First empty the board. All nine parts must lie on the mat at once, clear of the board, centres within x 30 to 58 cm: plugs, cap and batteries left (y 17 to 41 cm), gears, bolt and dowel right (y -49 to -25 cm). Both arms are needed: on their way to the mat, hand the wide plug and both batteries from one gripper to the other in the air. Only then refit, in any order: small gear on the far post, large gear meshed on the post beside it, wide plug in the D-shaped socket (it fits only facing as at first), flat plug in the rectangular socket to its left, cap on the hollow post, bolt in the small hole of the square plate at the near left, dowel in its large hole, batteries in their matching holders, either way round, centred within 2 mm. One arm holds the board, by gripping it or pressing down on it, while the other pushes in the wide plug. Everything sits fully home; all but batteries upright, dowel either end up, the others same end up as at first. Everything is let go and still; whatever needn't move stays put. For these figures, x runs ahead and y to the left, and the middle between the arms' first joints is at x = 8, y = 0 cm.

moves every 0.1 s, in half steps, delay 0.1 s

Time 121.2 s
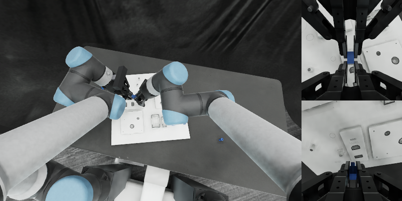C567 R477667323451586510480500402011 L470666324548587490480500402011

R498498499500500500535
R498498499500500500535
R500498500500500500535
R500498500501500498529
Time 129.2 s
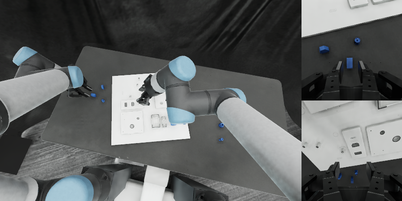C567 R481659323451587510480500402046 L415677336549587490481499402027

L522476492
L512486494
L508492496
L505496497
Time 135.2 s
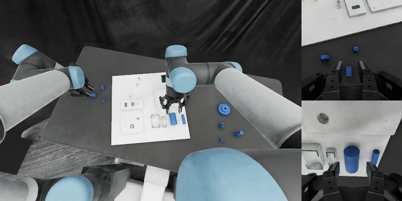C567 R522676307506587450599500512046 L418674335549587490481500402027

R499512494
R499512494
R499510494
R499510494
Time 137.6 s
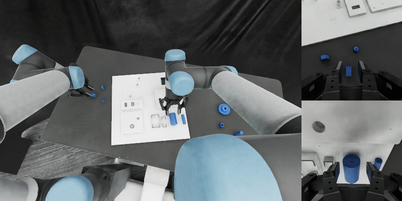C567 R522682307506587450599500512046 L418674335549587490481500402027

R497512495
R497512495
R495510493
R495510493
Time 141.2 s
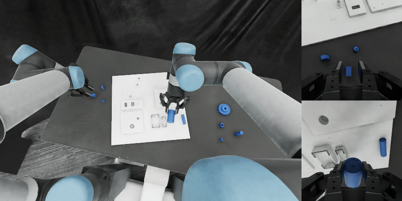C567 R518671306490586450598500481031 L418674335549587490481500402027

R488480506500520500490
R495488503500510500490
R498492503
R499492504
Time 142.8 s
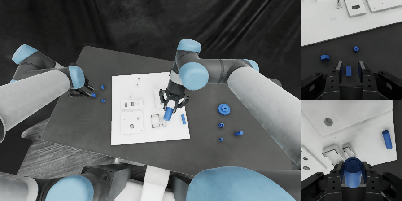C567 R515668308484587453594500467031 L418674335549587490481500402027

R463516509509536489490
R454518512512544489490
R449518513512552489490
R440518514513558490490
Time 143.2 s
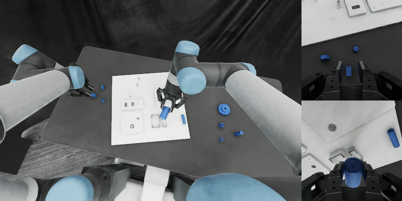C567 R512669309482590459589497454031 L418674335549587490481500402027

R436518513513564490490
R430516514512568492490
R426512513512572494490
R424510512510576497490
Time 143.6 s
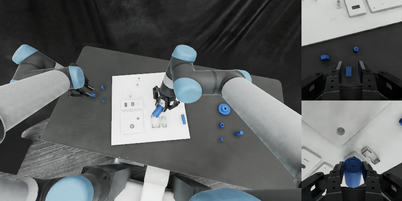C567 R505671312477593470574497433031 L418674335549587490481500402027

R421506509510576500490
R421502506508578503490
R421496503505576507490
R422492499504576511490
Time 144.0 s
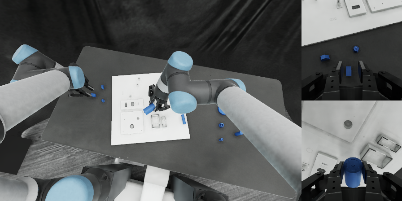C567 R496672314470594483549500413031 L418674335549587490481500402027

R421490496502572514490
R425486492500570516490
R427484488499566517490
R432482487496560518490
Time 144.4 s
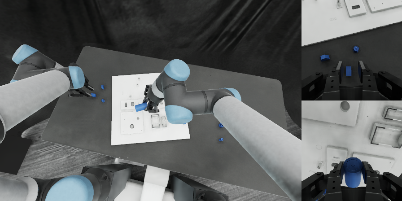C567 R487671314462592496520503402031 L418674335549587490481500402027

R438482484495554519490
R444482484495548519490
R451482484494542518490
R457484484495536516490
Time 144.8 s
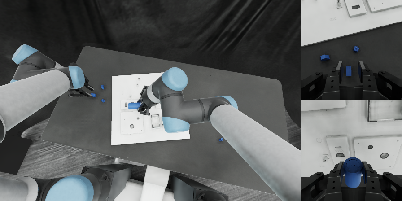C567 R479668313455589505496503400031 L418674335549587490481500402027

R466488485496528512490
R476492486495520509490
R483496489498512506490
R489498491498506503490
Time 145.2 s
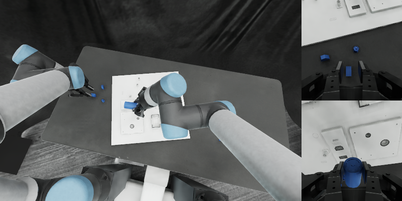C567 R475666312452587509483501401031 L418674335549587490481500402027

R493500492
R495502493
R496502492
R496502492
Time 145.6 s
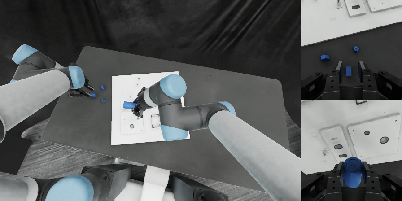C567 R475666312451587510481500402031 L418674335549587490481500402027

R497502495
R498502496
hold
hold
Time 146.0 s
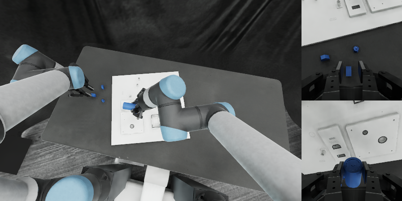C567 R474666311451587509481500402031 L418674335549587490481500402027

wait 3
L512496497
L548486487
L599472472
L649458450500500503500
L688450424
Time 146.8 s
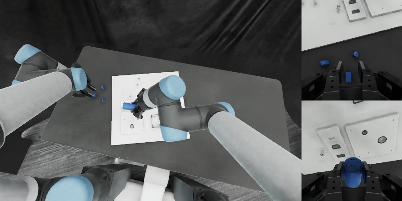C567 R474666311451587509481500402031 L423672333548587490481500402027

L705446402
L699450387501500498500
L674458388
L630468404
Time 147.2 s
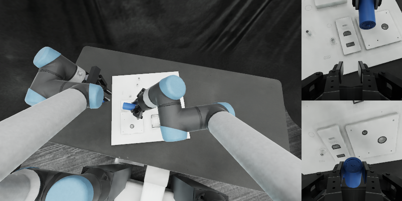C567 R474666311451587509481500402031 L446666324548587491481500402027

L585480432
L548490459
L525496479
L512498489
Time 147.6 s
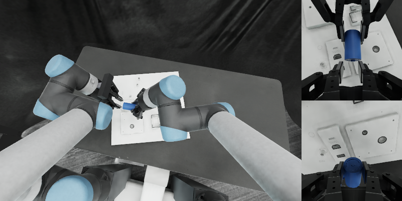C567 R474666311451587509481500402031 L459663314548587491481501402027

L507500495
L505498497
hold
hold
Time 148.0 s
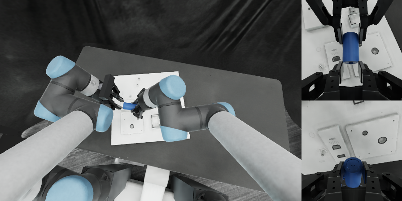C567 R474666311451587509481500402031 L460663314549587491481501402027

hold
hold
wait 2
L500502500498500499519
L501504498498500499519
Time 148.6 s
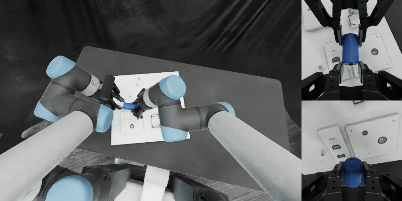C567 R474666311451587509481500402031 L460662313549587491481501402027

L503504500498500499519
L504506498500500500519
L506506499500500500505
L506506499
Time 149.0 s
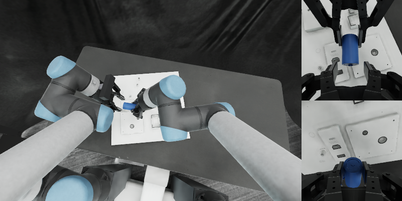C567 R474666311451587509481500402031 L461663313549587491481500402045

L506508499
L506508499
L506508499
L506508499
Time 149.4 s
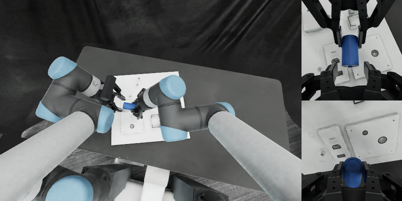C567 R474666311451587509481500402031 L461663313549587491481500402046

L506508499
L506508499
L506508499
L506508499
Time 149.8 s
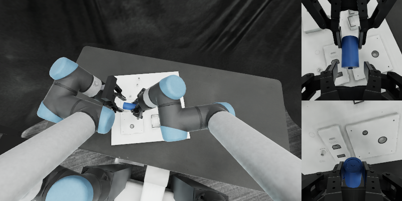C567 R474666311451587509481500402031 L462664313549586491481500402046

L506508499
L506508499
L506506499
L506506499
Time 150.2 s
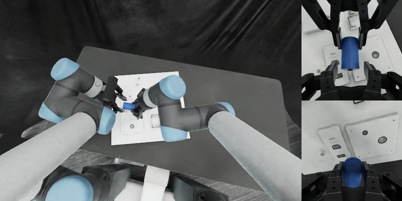C567 R474666311451587509481500402031 L463665313549586491481500402046

L507506501
L507508501
L507508501
L506508499
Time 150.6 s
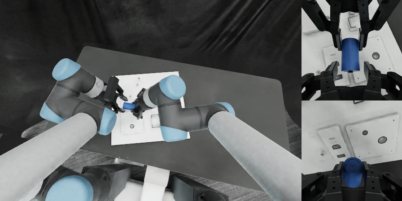C567 R474666311451587509481500402031 L464665313549586491481500402046

L503506500
L500504500
L500504500
hold
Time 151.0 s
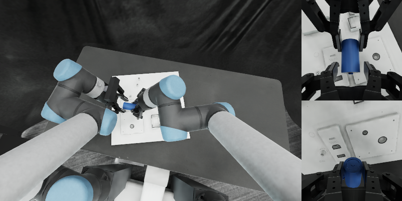C567 R474666311451587509481500402031 L464666312549587491481500402046

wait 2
L500500500500500500460
L500500500500500500460
L500500500500500500460
hold
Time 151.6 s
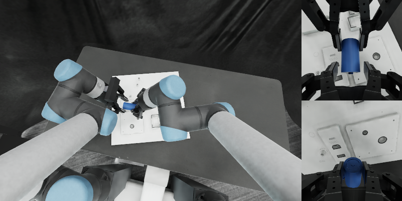C567 R474666311451587509481500402031 L464666313549587491481500402038

L500500500500500500469
L500500500500500500469
L500500500500500500469
hold
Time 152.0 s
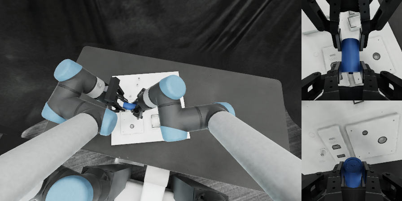C567 R474666311451587509481500402031 L464666313549587491481500402031

R500500500500500500515
R500498500500500500515
R500498500500500500515
R500498500500500500515
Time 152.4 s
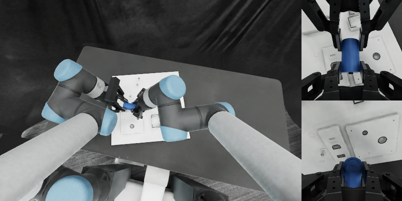C567 R474666311451587509481500402031 L464666313549587491481500402031

R500498500500500500515
hold
R504492501
R508486499
R517470498
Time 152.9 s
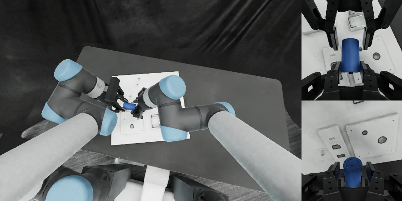C567 R474666311451587509481500402046 L464666313549587491481500402031

R525456497
R528454497
R528456497
R520468498
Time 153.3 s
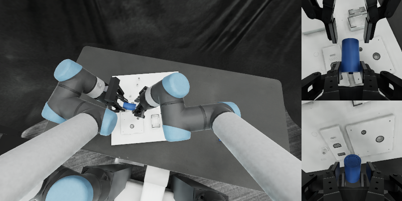C567 R477662310451587509481500402046 L464666313549587491481500402031

R514478498
R507488501
R504494501
R503496502
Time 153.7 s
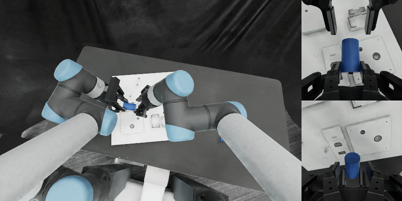C567 R478659310451587509481500402046 L464666313549587491481500402031

R503498502
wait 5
L487504500
L452518500
L403538494500500503490
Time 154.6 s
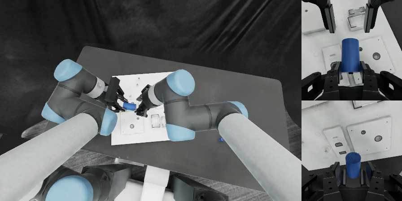C567 R479658310451587509481500402046 L464666313549587491481500402031

L353558483
L314574464
L294582444
L298580426
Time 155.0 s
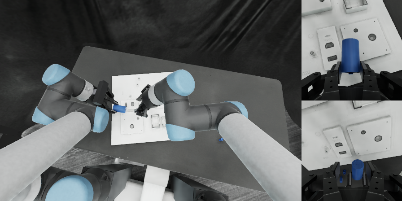C567 R479658310451587509481500402046 L448672311548587491481500402031

L323572421498500499490
L365554429
L411536448
L449520467
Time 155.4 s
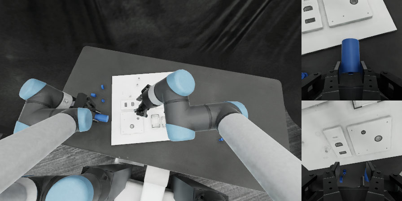C567 R479658310451587509481500402046 L427681303548587491481500402031

L474512482
L486506492
L494502495
L497502498
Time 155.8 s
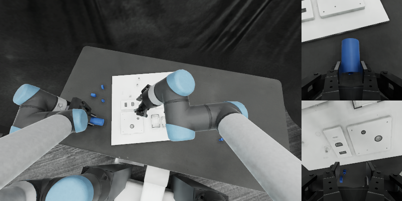C567 R479658310451587509481500402046 L422683300548587490481500402031

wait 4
L500502500
hold
L500504500
L499506502
L499508502
L499508502
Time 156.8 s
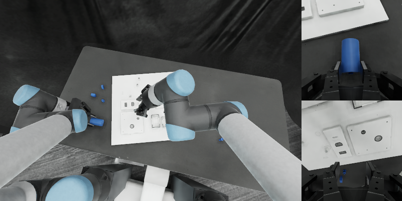C567 R479658310451587509481500402046 L422683300548587490481500402031

L500508500
L500508500
L500508500
L502508501
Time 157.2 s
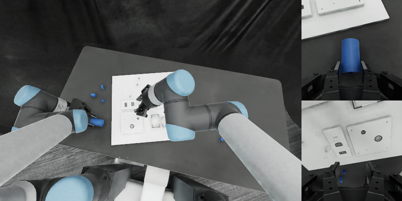C567 R479658310451587509481500402046 L422684300548587490481500402031

L500506503
L500506503
L500504503
L500504500
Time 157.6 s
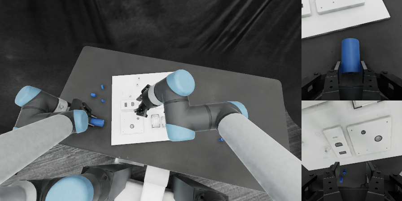C567 R479658310451587509481500402046 L422685300548587490481500402031

hold
hold
hold
hold
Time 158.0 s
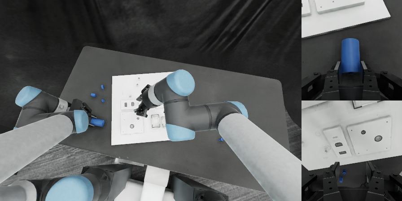C567 R479658310451587509481500402046 L422686300548587490481500402031

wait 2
L502500501501500498515
L502500501501500498515
L502500501501500498515
L500498500498500499515
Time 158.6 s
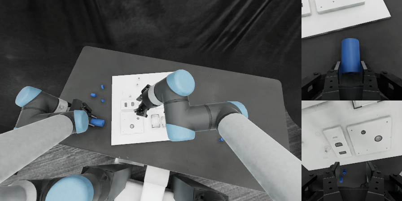C567 R479658310451587509481500402046 L422686300549587491481500402033

L500498500498500499510
hold
L499490502
L499480502
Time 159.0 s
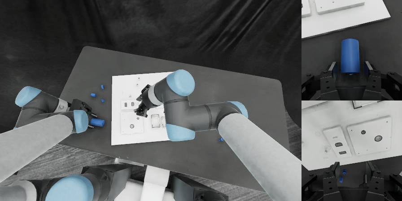C567 R479658310451587509481500402046 L422686300549587490481500402046

L500462503
L500446503
L509438505
L517436508
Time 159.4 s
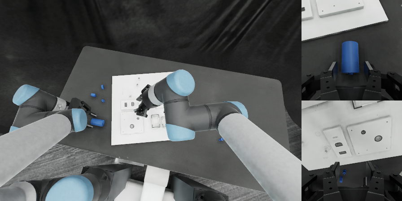C567 R479658310451587509481500402046 L422682300549586490481499402046

L525444510
L534452512
L528466510
L522478507
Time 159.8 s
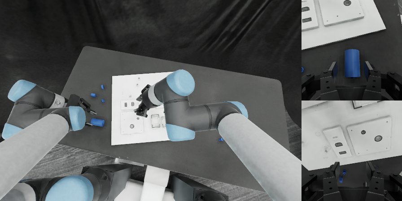C567 R479658310451587509481500402046 L424676300549586490481499402046

L513486506
L508492503
L505494504
L503496502
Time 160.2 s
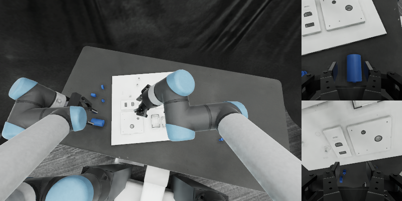C567 R479658310451587509481500402046 L426674301549586490481499402046

L500496503
hold
hold
hold
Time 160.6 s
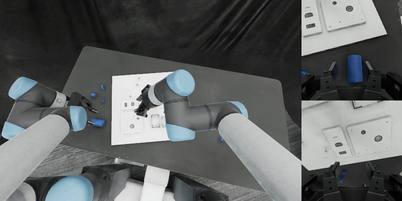C567 R479658310451587509481500402046 L427673301549586490481500402046

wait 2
R500502500
R504504501501496498500
R510508503502492497500
R519514505503484492500
R528520507506478489500
R538526510507470485500
